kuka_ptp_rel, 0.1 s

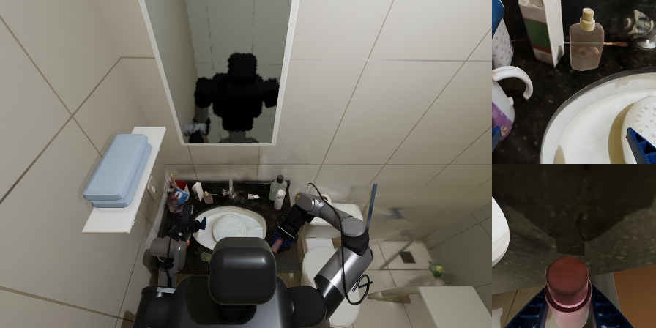R joints -87 -72 99 -83 42 -74 139, 300 -196 70, -39 45 -80, -59 -79 -15, 32. L joints -6 9 5 -137 -164 -80 -87, 438 215 95, 80 -13 -59, -15 -99 1, 101. Camera -77 -28 1114, 65 -2 -76, -1 -100 1

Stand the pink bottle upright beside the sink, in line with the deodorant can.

R: PTP_REL {A1 1.39, A2 -0.36, A3 -1.07, A4 0.81, A5 -0.37, A6 0.04, A7 -5.09}
R: GRIP(0.0)
